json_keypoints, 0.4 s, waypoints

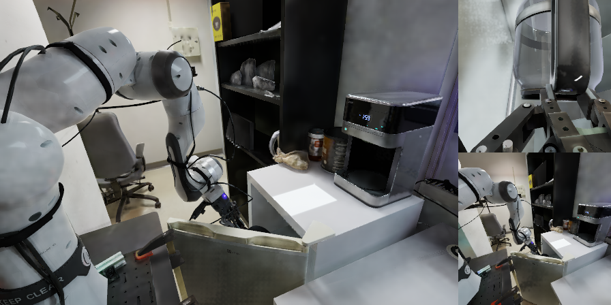R 484 267 -125, 41 -44 -80, 70 71 -3, 30. Camera 200 -380 528, 34 85 -41, 91 -40 -7
{"arm": {"points": [434.9, 320.6, -29.4, 466.8, 249.5, -124.0, 502.1, 285.5, -125.7]}}

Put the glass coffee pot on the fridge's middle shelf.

{"arm": {"points": [490.3, 321.7, -92.7, 545.1, 260.3, -180.5, 558.2, 275.4, -180.6]}}
